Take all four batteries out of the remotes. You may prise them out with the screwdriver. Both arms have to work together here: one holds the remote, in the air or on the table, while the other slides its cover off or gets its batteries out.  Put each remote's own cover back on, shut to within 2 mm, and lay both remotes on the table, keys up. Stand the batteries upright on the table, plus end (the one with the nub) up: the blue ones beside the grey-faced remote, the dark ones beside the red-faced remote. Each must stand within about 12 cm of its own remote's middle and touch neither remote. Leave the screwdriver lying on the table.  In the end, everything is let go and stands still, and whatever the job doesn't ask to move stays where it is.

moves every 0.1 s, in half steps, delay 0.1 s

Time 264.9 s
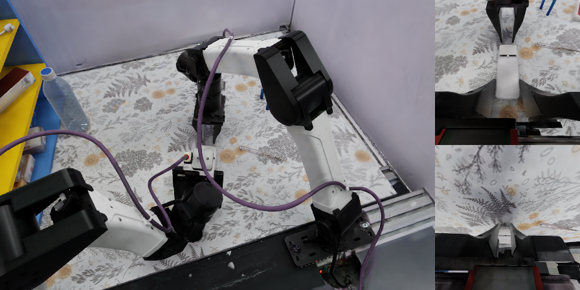C554 R490675379499600496599501490027 L486674348509536593599501490054

L508500502
L508500502
R500502492 L508500502
R498502483 L508500502
R498502475 L508500502
R494500474 L508500502
R489498475 L508500502
R489500477 L508500502
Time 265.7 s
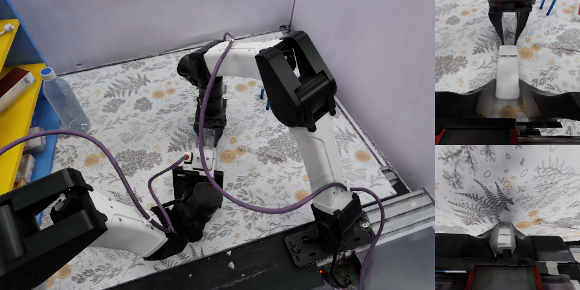C554 R491676376499600496600500491027 L486674348509536593599501490054

R492500480 L508500502
R494502474 L508500502
R493502470 L508500502
R492502465494502501500 L508500502
R493502468492500500500 L508500502
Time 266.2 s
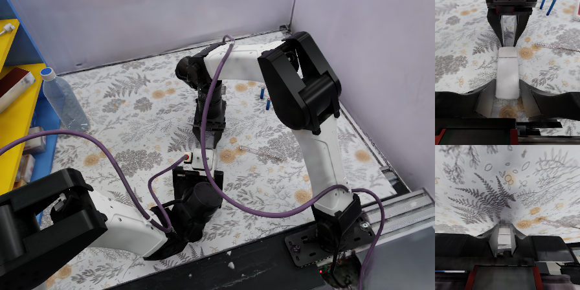C554 R490676374499600500600501490027 L486674348509536593599501490054

R494502474492502500500 L508500502
R494502474490500500500 L508500502
R494502474490500500500 L508500502
R494502474490500500500 L508500502
R494502474490500500500 L508500502
R495502476490500500500 L508500502
R495502476490500500500 L508500502
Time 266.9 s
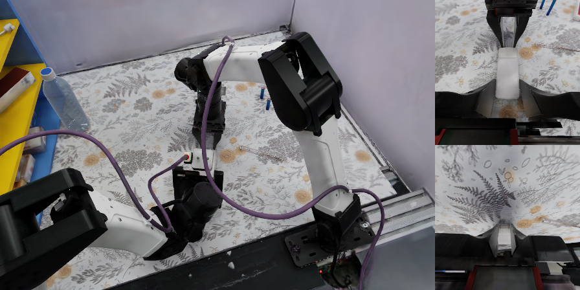C554 R490676374499600501599501489027 L486674348509536593599501490054

R495502476492500500500 L508498502
R497502477492498500500 L508500502
R497502479492498500500 L508500502
R497502479492498500500 L508500502
R497502479492498500500 L508500502
R497502479492498500500 L508500502
R499500479492498500500 L508500502
R499502479492498500500 L508498502
R499502479492498500500 L508500502
R497500479492498500500 L508500502
R497500479492498500500 L508498502
R501498496492498500500 L508498502
R503496515492498500500 L508498502
R505492532492498500500 L508498502
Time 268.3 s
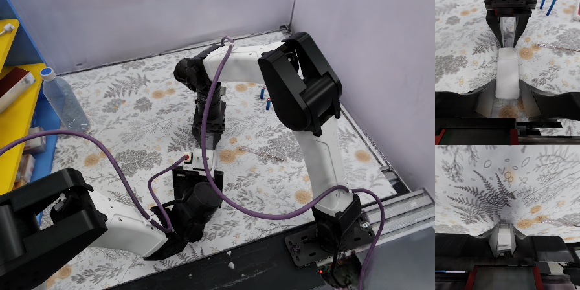C554 R490675374500600501599500489027 L486674348509536593599501490054

R506492546492498500500 L508500502
R509468549494500501540 L508486502503502497490
R517446553500500498540 L508472502505502497490
R523422561509500498540 L506458501507502497490
R527440562511502496519 L506458501507502497490
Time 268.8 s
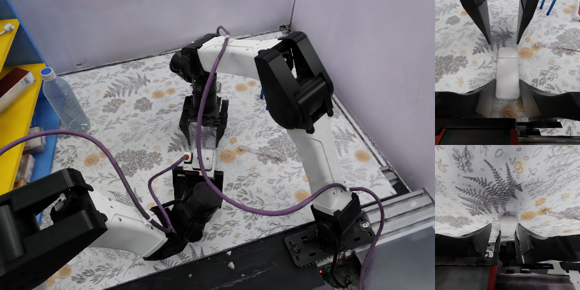C554 R487667374497600491600502490069 L486674348509536593599501490054

R534436551513502499515 L506440501511502496490
R538428541514506503506 L509420506518500494490
R536434541518510519500 L510400509523500491490
R529436545527516533500 L511382513527498488490
R524448547531522544500 L514380522524494468490
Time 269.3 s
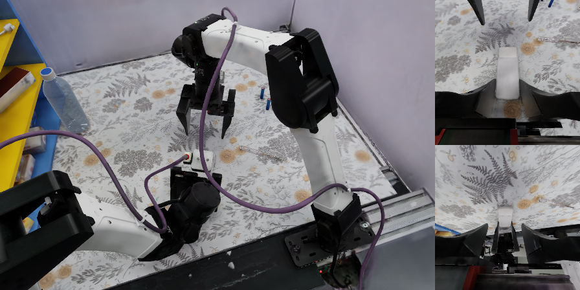C554 R490657372493599489599506488083 L483673346509540591599509486054

R518468549532524548500 L520378529520492447490
R506482557533526553500 L525376536516488428490
R499486559535528553500 L527374543515486415490
R496484561537530556500 L528372549515484409490
R494476564539530556500 L532370550516484405490
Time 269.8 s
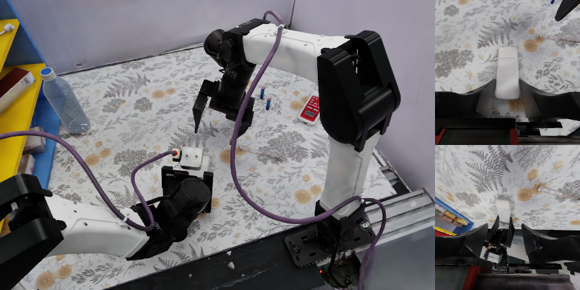C554 R495654366467594494592530476083 L480672344513547587599493488054

R494472564540530558500 L536368549516484405490
R493468566540532558500 L534368547514486405490
R494468564540532558500 L534368549513486407490
R496464565539532556500 L532370548515486407490
R496460565539532556500 L530372548515486409490
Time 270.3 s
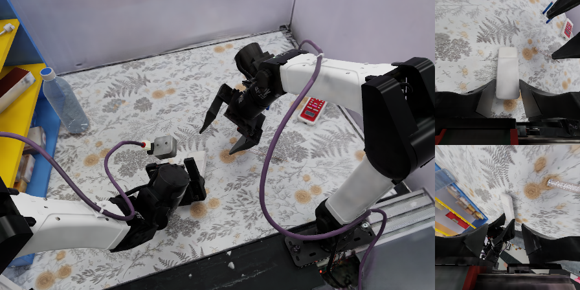C554 R496653362442581507575557466083 L479669346522550584591459500054

R497456565539532554500 L530372548515486409490
R498456563539532552500 L528372547514486411490
R500452564540530550500 L526370549516488411490
R502450564540530550500 L526370547516488413490
R504448564538530548500 L524370547516490413490
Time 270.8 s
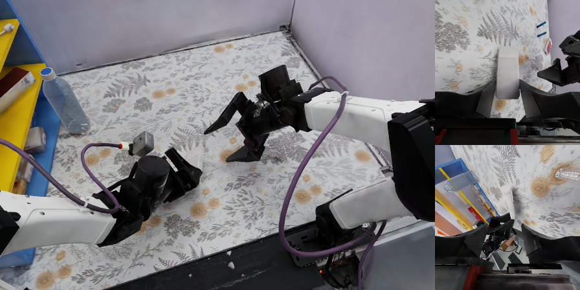C554 R496653359424561521550577460083 L478667349532549581569429516054

R504446563539530546500 L524368547515490415490
R505442561539530544500 L522368546517490416490
R507440559540530542500 L523368544517490416490
R509438559538530541500 L522366546519490416490
R510440562536528533500 L522366548519490416490
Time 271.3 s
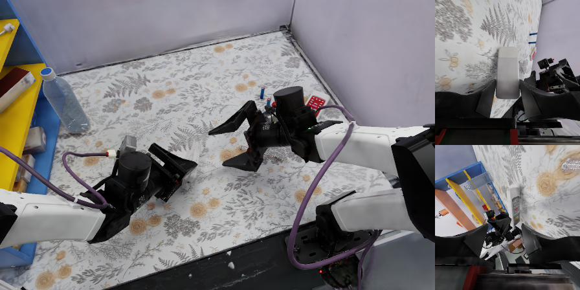C554 R497653357416546529532585459083 L477665350541548578544415529054

R508440565535524524500 L519364550521488417490
R508442565535520516500 L518362549521488417490
R510448562532518511500 L514360548523488417490
R511456558529518509500 L516362547528490432490
R514460556529518509500 L512360546530490433490
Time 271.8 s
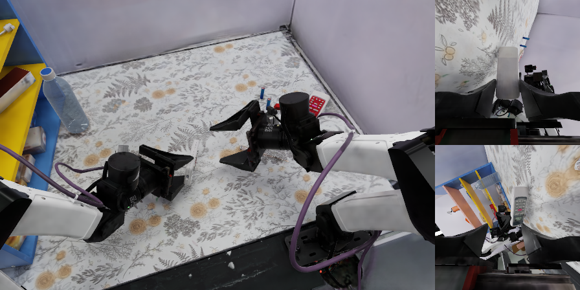C554 R496650359414539534524589460083 L477664352548543576512410543054

R511462552527516506500 L513362544535492446490
R505468540523512505500 L508360545534490440490
R500474527519508504500 L508360545538490449490
R498478520516504504500 L509360543541490456490
R499484514510502502500 L509360543545492465490
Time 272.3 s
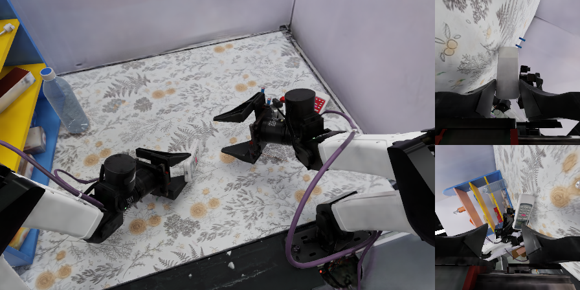C554 R498647364416533542519593467083 L477664352552540575496413549054

R498492508 L509362541546492469490
R499498504 L509362543547492472490
L507362543547492472490
L507366541547492474490
L508372539546494478490
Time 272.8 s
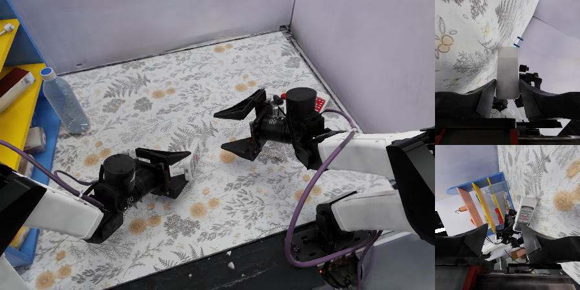C554 R498646365416531544518593469083 L478661353553537576492413548054

L507382534544494479490
L506394528539496482490
L504418519530496486490
L502446511521498490490
L501466504514500493490
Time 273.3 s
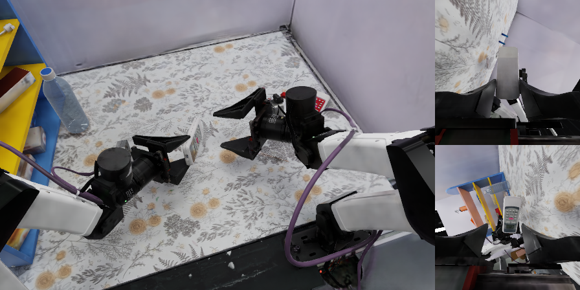C554 R497645366416531544518593470083 L479649357553522582484408535054

L502478502509500496490
L502488500507502497490
L502496498
hold
L500506498
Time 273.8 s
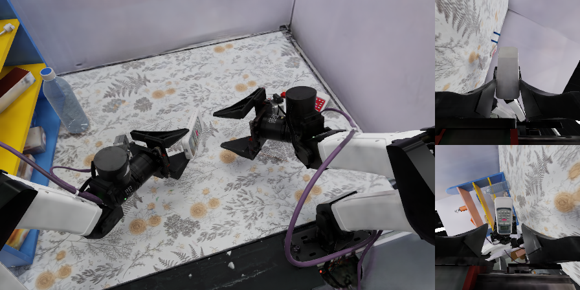C554 R497645366416531544519593470083 L479645358554516583481406530054

L500510498
L500510498
L500510498
L503510497
L503510497
L502510498
R484500500502498500500 L502510498
R467502503502496500500 L502510498
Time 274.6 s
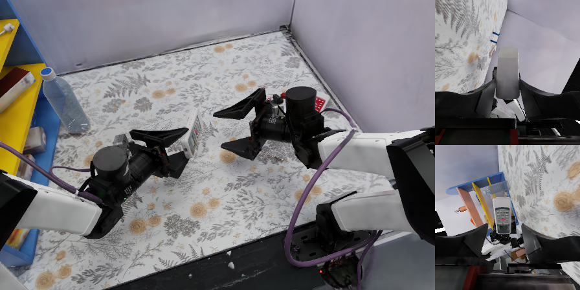C554 R498646366416532544519593469083 L478645358553516583481406530054

R450502503504492501500 L503510497
R441494505507490504500 L502508498
R457484507509496506500 L500506498
R463480510508498508500 L500506498
R466480507508498508500 L500504498
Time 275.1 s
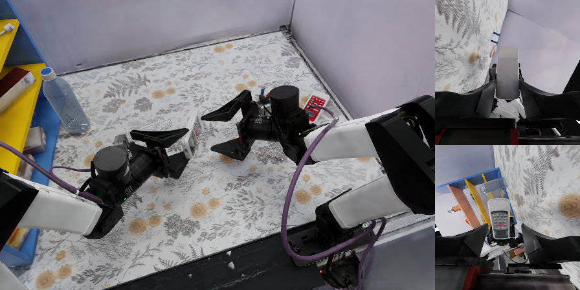C554 R490648366414533539522593470083 L478646358554516583482406530054

R462484506505496507500 L500504498
R469486503505498507500
R475484502505498507500
R477484503505500507500
R475486502503498507500
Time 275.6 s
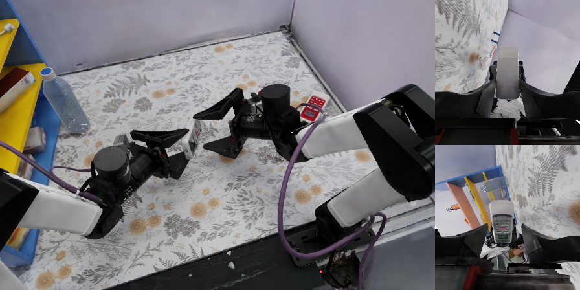C554 R485649367413532537522593472083 L478646358554516583482406530054

R473486502503498507500
R473486502503498505500
R475486501503498505500
R482486500503500505500
R488488499
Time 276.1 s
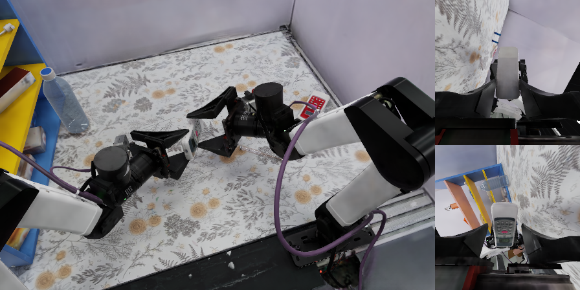C554 R482648367412532536523594473083 L478646358554517583482406531054

R492490498
R492490498
R493490496
R493490496
R495492497
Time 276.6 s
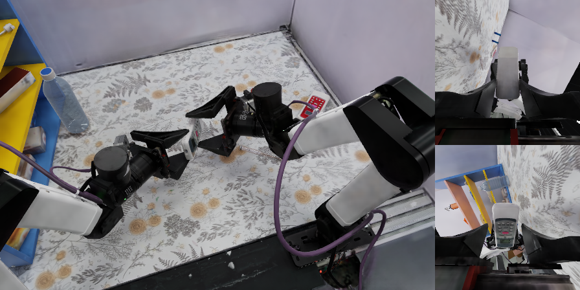C554 R482648367412531537522594473083 L478646358554517583482406531054

R496494499
hold
hold
hold
R502504498
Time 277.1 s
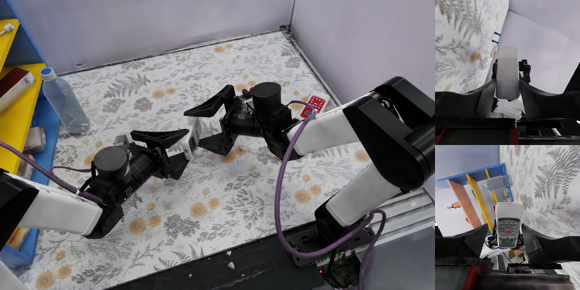C554 R481646368412529537520594474083 L478646358554517583482406531054

R502504498
R502504498
R502504498
R500504498
R501504496
R501504496500500500460
R502504498498500500460
R502504498498500500467
R500496498502498502486 L500508498
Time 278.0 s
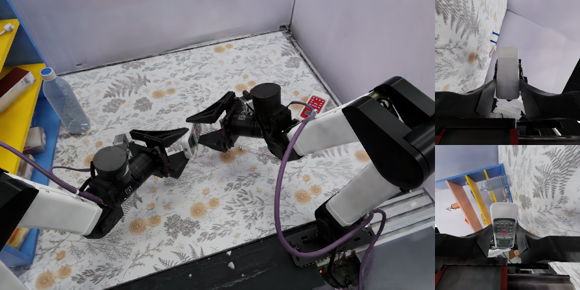C554 R481647367412530537521594473055 L478645358553515583481406529054

R498496498502498502486 L500508498
R498496498502498502486 L500508498
R498496498 L500508498
L500508498
L500508498
L500508500
R500496500 L500506500
R500496500 L500506498
R498496500 L500506500
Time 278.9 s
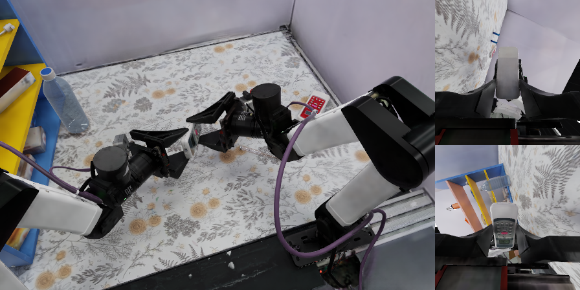C554 R481648367412530537521594473055 L478646358553516583482406529054

R498496498 L500506500
R498494498 L498506500
R500494500 L500504500
R498494500 L500504498
R498494500 L500504498
R498494500 L500504498
R500494500 L500504500
R498496500 L500504500
R498496500 L500504500
R498496500 L500504500498500500530
R500496500 L500504500498500500530
R500496500 L500504500498500500526
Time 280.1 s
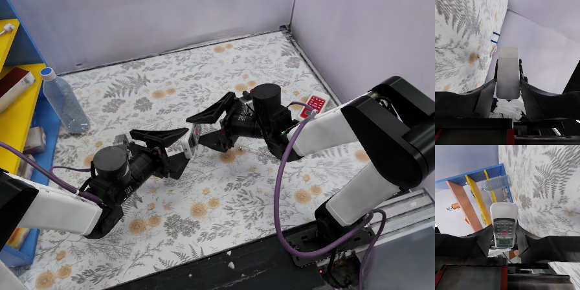C554 R481646367411528537519595475055 L478648357554519582483407532081

R502506500 L500488502
R502508498 L500488502
R502508498 L500488502
R502508500 L499488504
R502508500 L499488504
R502508500 L499488504
R502508500 L500488502
R502506500 L500488502
R500504500 L500490502
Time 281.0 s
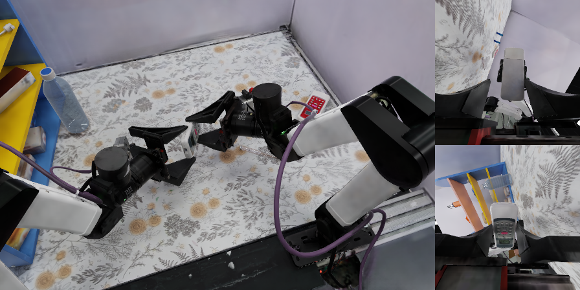C554 R481647367411529536520594474055 L478647357554519582483407532083

L500492502
L500494502
R501498504
R501496504
R499496504
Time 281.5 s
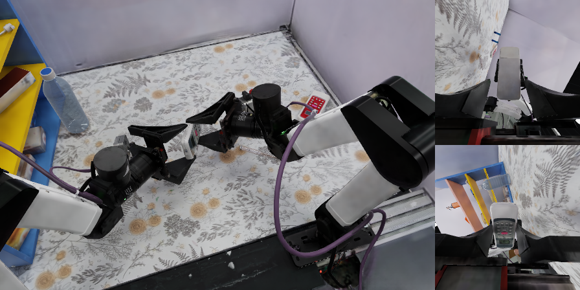C554 R481647367412529536520594473055 L478646358554517583482407531083

R500496502
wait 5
L491502494
L482502490
L466502478
L453494473
L437482463
L430476455508502500500
L451474464508504500500
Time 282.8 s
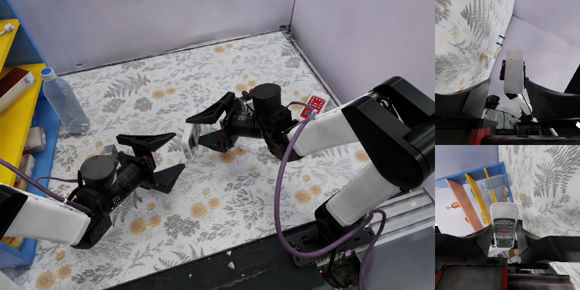C554 R481647367412530536521594473055 L467649351551520584481408534083

R506502512504496491490 L476476478508506500500
R513506524506492481490 L500480490508506500500
R521510534511488472490 L504490493506506501500
R530514538511484468490 L501492496505504503500
R535526528508480463490 L501492496505504503500
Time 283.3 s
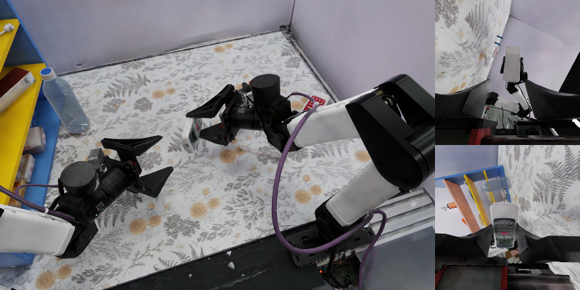C554 R482645373414534537529594480055 L466647350552518583481407532083

R534536520505478460490 L501492496505502503500
R535542518504476456490 L498492498
R539548519502476453490 L496494499
R542554522501474451490 L498496500
R546558523499474449490
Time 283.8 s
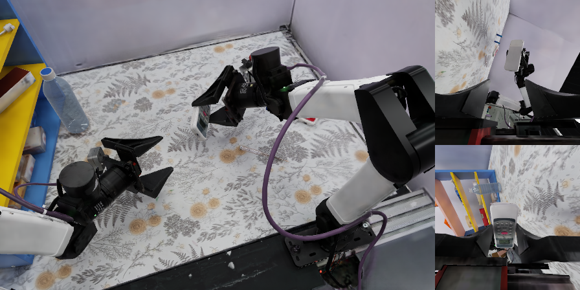C554 R487645381420549534550586494055 L466646349553517583483406531083

R550558524502474447490
R553558527502474445490
R557558527503474443490
R561556530503476441490
R563556531503476441490
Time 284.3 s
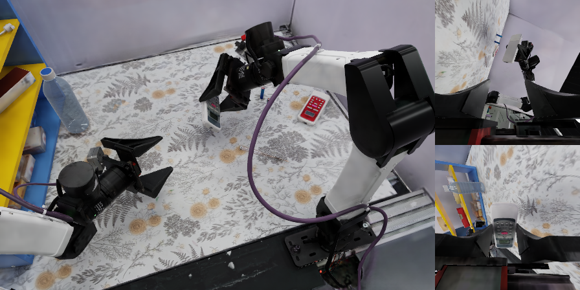C554 R492649391432567529572569510055 L466646349553517583483406531083

R567556530503476441490
R569556532503476441490
R569554532504478439490
R571552533504478439490
R571548533504478439490
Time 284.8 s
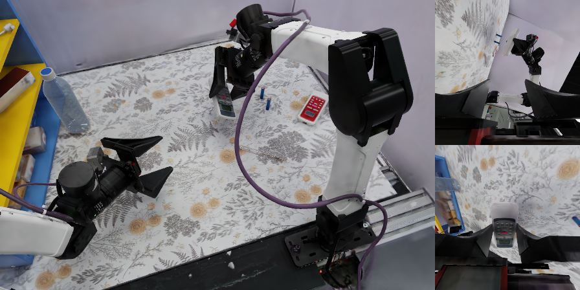C554 R499652401451582529587543526055 L466646349553517583483406530083

R569548530504478439490
R567548530504478439490
R562552524504478439490
R557554519504476439490
R547572509500482453490
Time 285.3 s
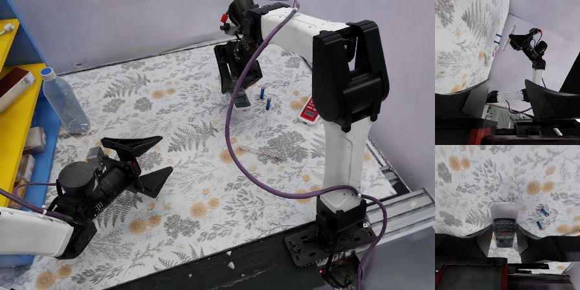C554 R508657411475591534591510540055 L466646349553517583483406530083

R537580500495488466490
R530584495492494480490
R525584491491498486490
R523584489488498489490
R523574489490500490490
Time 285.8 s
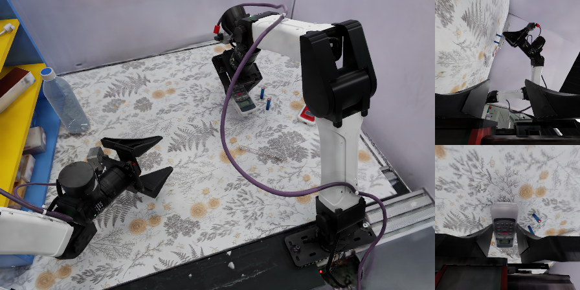C554 R509665412481592534590502544055 L466646349553517583483406530083

R521562490490500491490
R522556486490502491490
R522556485490502491490
R522556483490502491490
R525560479488502491490
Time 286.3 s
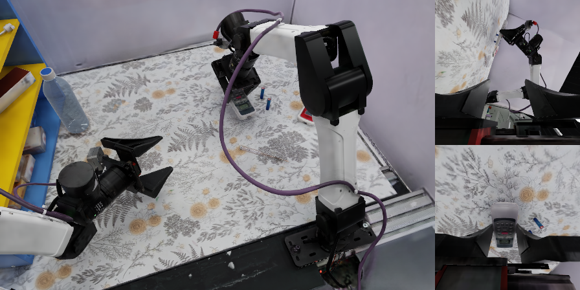C554 R509668414481592535589501545055 L466646349553517583483406530083

R525560479488502491490
R525558481488502491490
R525554481488502491490
R525548481488502491490
R525546479488502491490
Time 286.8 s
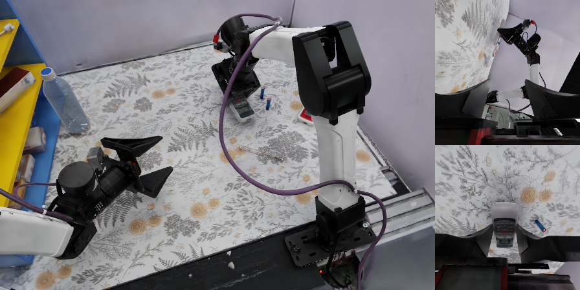C554 R509671414481591536589501545055 L466646349553517583483406530083

R526544477486502491490
R526544477486502491490
R523540479488502491490
R520526482489502493490
R513510489495502495490
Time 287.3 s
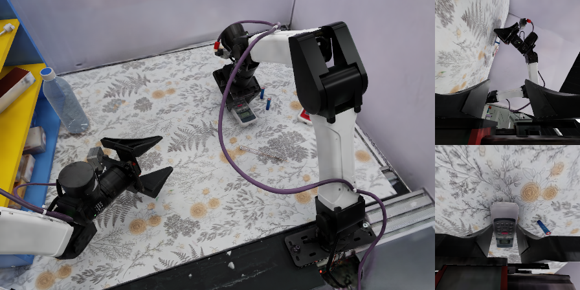C554 R511677411484594531589501545055 L466646349553517583482406530083

R505498497
R502496498
R500496498
R498496500
R498496500
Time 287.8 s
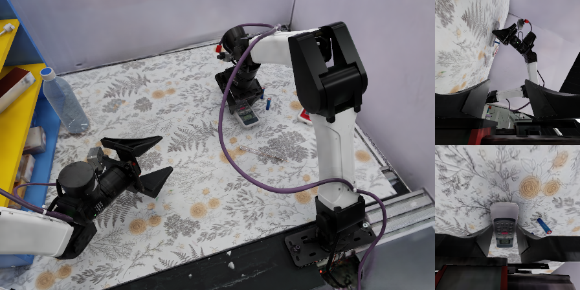C554 R512677411485594530590500544055 L466646349553517583482406530083

R498496502
R498496502
R498496502
R498496502
R498496502
R498496502500500502519
R498496502500500502519
R498496502500500502517
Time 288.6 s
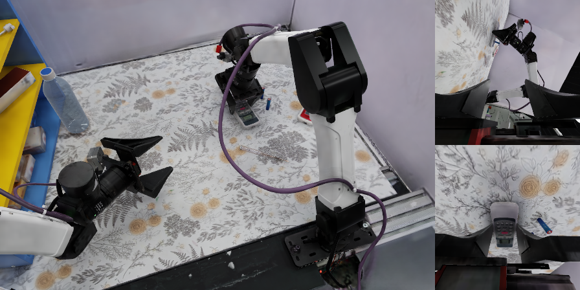C554 R512677411485594530590500544071 L466646349553517583482406530083

R498496502
R497496503
R498496502
R498496502
R498496502
R498496502
R497496503
R497496503
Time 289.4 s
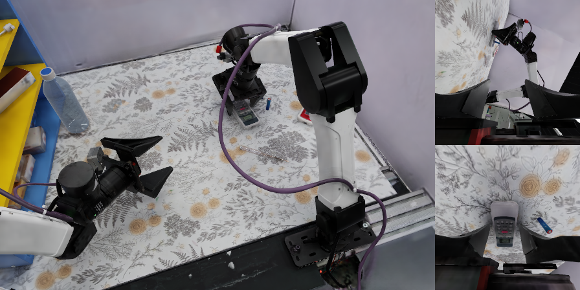C554 R512677410486594529590500544073 L466646349553517583482406530083

R497496505
hold
hold
hold
hold
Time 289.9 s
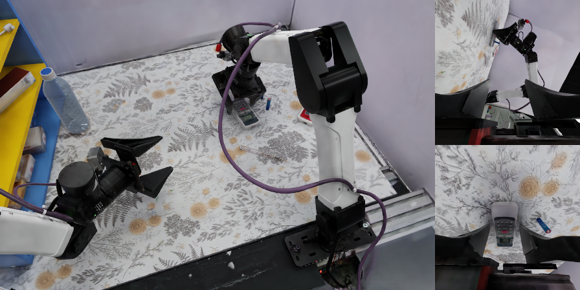C554 R512676411485594530590500544073 L466646349553517583482406530083

hold
R500494500
R500486500
R500472500
R500460498
R503442497
R503426495
R524414495504508499500
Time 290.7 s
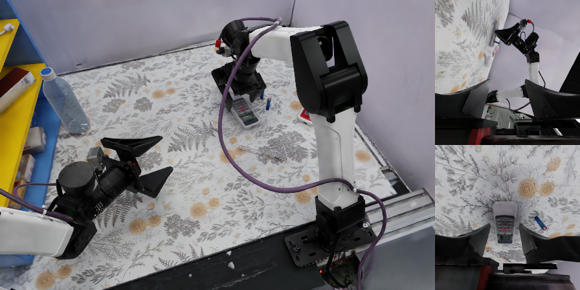C554 R512670412485594529590500544073 L466646349553517583482406530083

R544408496508518500500
R573430494510532500512
R591456496513544499512
R602486494511552496509
R607510491510556494500
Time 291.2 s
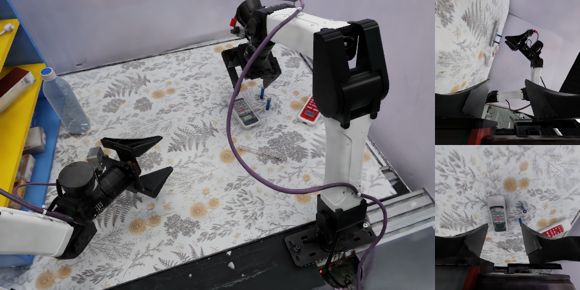C554 R523659412489592537596500529084 L466646349553517583482406530083

R574512498509542496500
R573506504513542497500
R576498509517544496500
R562496506515536495500
R577496505515542495500
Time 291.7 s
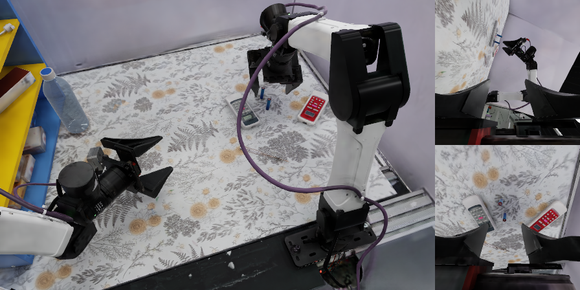C554 R537661412499591541600499504084 L466646349553517583482406530083

R581498506517544496500
R567502501513536495500
R578502501513542495500
R581500506515544495500
R565502503513536495500
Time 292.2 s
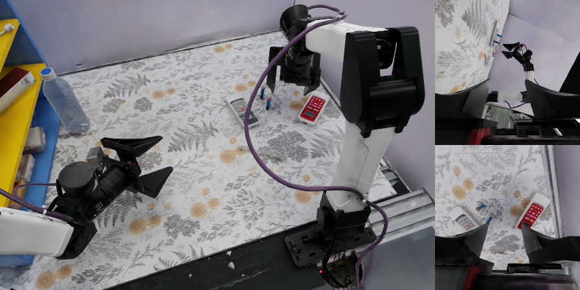C554 R549661413509589545599499483084 L466646349553517583482406530083

R572502500513538495500
R566500501514536493500
R566500501513536495500
R551498499512530494500
R546498498512526494500
